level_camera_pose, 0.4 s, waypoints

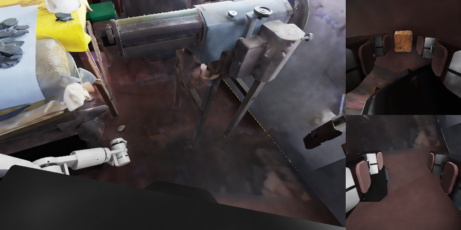R 503 504 217, 0 100 0, 98 0 -22, 101. L -420 1200 418, -29 95 14, -46 -1 -89, 67. Base. Head 10 56. Camera 403, 0 83 56, 100 0 0
R626626304500600500598500478101 L395800355471595514454499411067 B500500500 E500500

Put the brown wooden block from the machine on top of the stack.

L394802355471595514454499411067
